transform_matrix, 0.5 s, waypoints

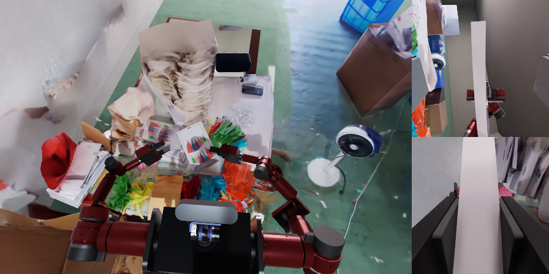R 477 -15 283, 30 92 -27, 12 -32 -94, 23. L 511 255 234, 52 -83 21, -14 16 98, 78. Camera -103 3 1354, 53 2 -85, 7 -100 2
right matrix: 0.946 0.118 0.300 0.477 -0.251 -0.316 0.915 -0.015 0.203 -0.942 -0.269 0.283; gripper: 0.023
left matrix: 0.843 -0.138 0.520 0.511 0.537 0.165 -0.827 0.255 0.028 0.977 0.213 0.234; gripper: 0.078

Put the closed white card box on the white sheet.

right matrix: 0.639 -0.103 0.762 0.610 -0.726 -0.406 0.554 -0.255 0.253 -0.908 -0.334 0.163; gripper: 0.019
